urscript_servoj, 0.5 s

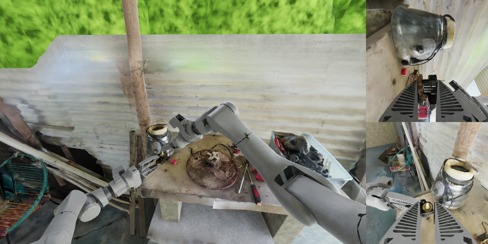R joints -32 -13 -37 -99 6 -71 38, 480 110 188, 38 60 -70, 85 -53 0, 32. L joints 55 12 -24 -48 -43 62 -57, 469 163 101, 71 -71 1, -1 1 100, 46. Base. Camera -106 24 673, 87 0 -50, 0 -100 0
servoj([-0.5635, -0.2352, -0.6412, -1.7248, 0.1025, -1.2408, 0.6685]) # right
rq_move(188) # right
servoj([0.9627, 0.2148, -0.4118, -0.8424, -0.7479, 1.0770, -0.9873]) # left
rq_move(158) # left
set_base([0.000, 0.000, 0.0000])

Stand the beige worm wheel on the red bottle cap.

servoj([-0.5639, -0.1757, -0.6693, -1.5730, 0.0870, -1.1239, 0.6335]) # right
rq_move(187) # right
rq_move(253) # left
